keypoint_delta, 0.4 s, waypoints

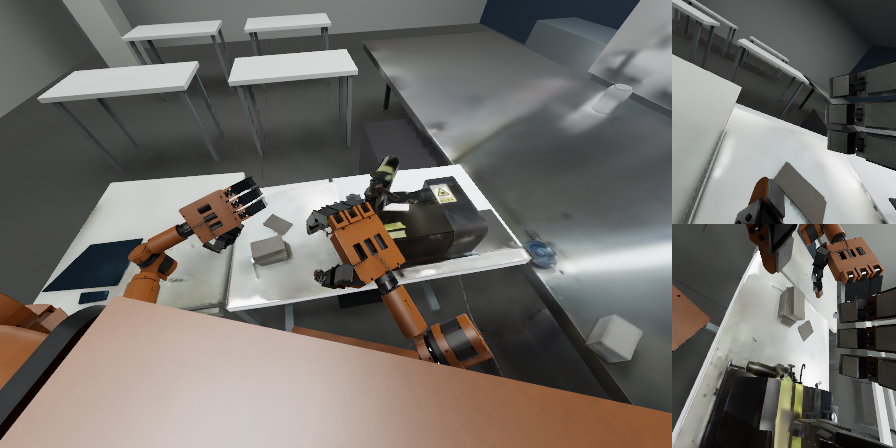R -44 520 286, -42 91 1, -27 -12 -95, 85, tips -130 -40 142, -189 -138 129, -166 -168 126, -140 -193 114. L -347 620 517, -24 73 64, 27 -58 77, 82, tips -132 51 136, -174 143 126, -149 171 125, -122 196 114. Base. Head 11 51. Camera 739, -2 79 61, 100 2 0

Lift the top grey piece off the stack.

R500500500499500496501501504t500500500i500500500m500500500r500500500 L516544423485415522452433570t500500500i500500500m500500500 B500500500
